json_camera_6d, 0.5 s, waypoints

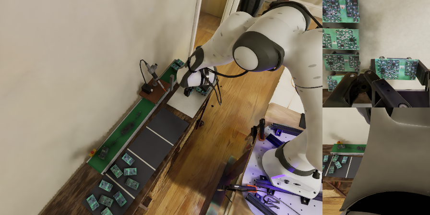R 173 -96 1151, -5 49 87, -55 72 -43, 61. Camera 993, 0 -51 -86
{"arm": {"position": [0.173, -0.096, 1.151], "rotation": [0.834, 0.501, -0.230, -0.549, 0.716, -0.432], "gripper": 0.061}}

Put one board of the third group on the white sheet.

{"arm": {"position": [0.165, -0.096, 1.176], "rotation": [0.827, 0.520, -0.213, -0.557, 0.712, -0.427], "gripper": 0.021}}
